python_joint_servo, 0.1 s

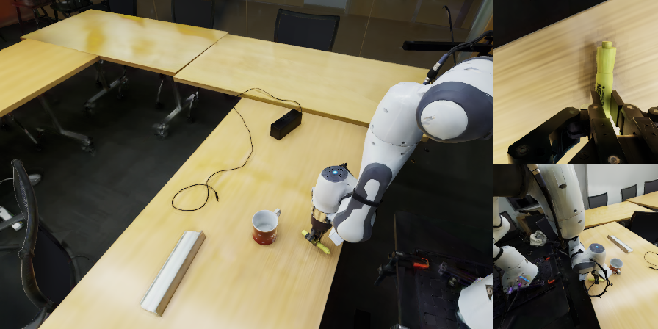R joints -29 47 1 -131 -17 177 18, 430 -195 24, 0 1 -100, 52 86 1, 15. Camera 488 425 976, 21 -68 -70, -96 -28 -2
arm.servo_j([-0.512, 0.825, 0.017, -2.283, -0.300, 3.098, 0.312])
arm.gripper.move(0.015)

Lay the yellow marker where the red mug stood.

arm.servo_j([-0.500, 0.839, -0.001, -2.279, -0.308, 3.112, 0.307])
arm.gripper.move(0.000)
